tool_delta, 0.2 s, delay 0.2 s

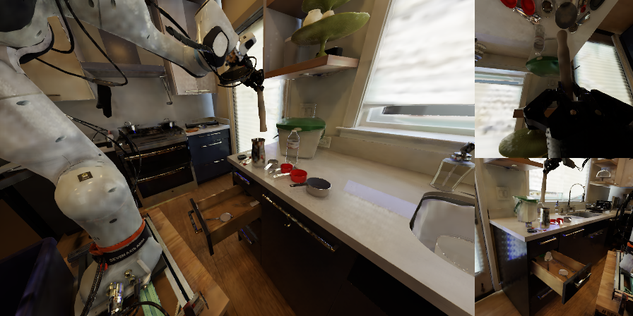R 108 -38 724, 57 65 50, -68 2 74, 31. Camera 379, -3 41 91, 100 7 0

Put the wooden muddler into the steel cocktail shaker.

R512505502499503502469
